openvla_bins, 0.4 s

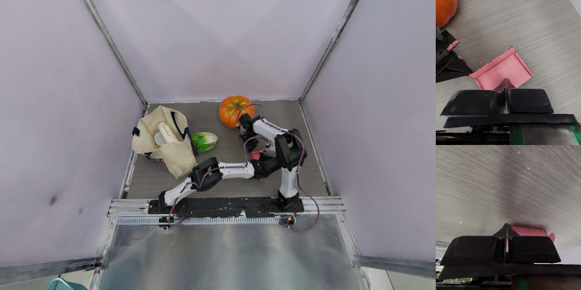R 192 31 1036, -1 44 90, 90 -38 19, 1. L 273 83 991, 34 -42 84, 93 32 -21, 0. Camera 951, -3 -50 -87

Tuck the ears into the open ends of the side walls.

128 128 128 128 128 128 33 128 128 128 128 128 128 0
